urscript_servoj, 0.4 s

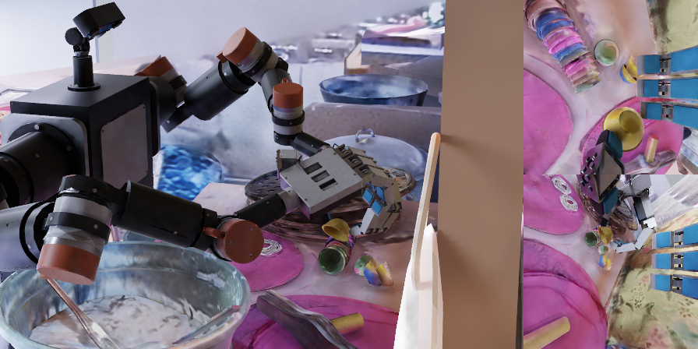R joints -158 -66 -45 72 -74 -43 39, 580 -128 253, -6 58 -81, -98 -21 -7, 72, tips -100 -54 143, -121 -143 145, -94 -159 142, -65 -173 139. L joints -38 102 -154 68 -46 -34 65, 577 13 143, -19 -25 -95, 98 -1 -20, 36, tips -101 63 137, -101 118 137, -69 125 130, -41 137 124. Camera 894 -1679 825, -27 91 -32, 96 28 0
servoj([-2.7513, -1.1449, -0.7882, 1.2534, -1.2854, -0.7499, 0.6889]) # right
rq_move(126) # right
set_thumb([-0.100, -0.054, 0.143]) # right
set_index([-0.121, -0.143, 0.145]) # right
set_middle([-0.094, -0.159, 0.142]) # right
set_ring([-0.065, -0.173, 0.139]) # right
servoj([-0.6640, 1.7826, -2.6944, 1.1875, -0.7972, -0.5898, 1.1352]) # left
rq_move(191) # left
set_thumb([-0.101, 0.063, 0.137]) # left
set_index([-0.101, 0.118, 0.137]) # left
set_middle([-0.069, 0.125, 0.130]) # left
set_ring([-0.041, 0.137, 0.124]) # left

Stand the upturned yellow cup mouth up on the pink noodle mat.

servoj([-2.7060, -1.3727, -0.7629, 1.2589, -0.7796, -0.6933, 0.4635]) # right
rq_move(125) # right
set_middle([-0.093, -0.159, 0.142]) # right
set_ring([-0.065, -0.173, 0.138]) # right
servoj([-0.7307, 1.7674, -2.7012, 1.2034, -1.1106, -0.7356, 0.9965]) # left
rq_move(192) # left
set_thumb([-0.100, 0.062, 0.138]) # left
